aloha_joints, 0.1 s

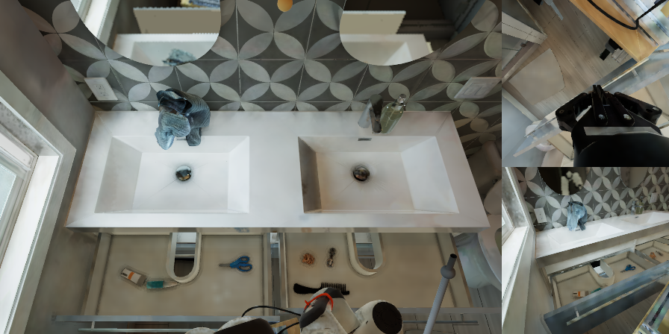R joints -95 6 6 -149 -14 156 -24, 5 -442 -42, -12 -2 -99, 78 62 -11, 3. Camera 86 -133 1098, 44 -11 -89, -25 -97 0
[-1.649, 0.107, 0.105, -2.597, -0.248, 2.716, -0.410, 0.04]

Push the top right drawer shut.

[-1.656, 0.178, 0.065, -2.609, -0.330, 2.816, -0.356, 0.05]
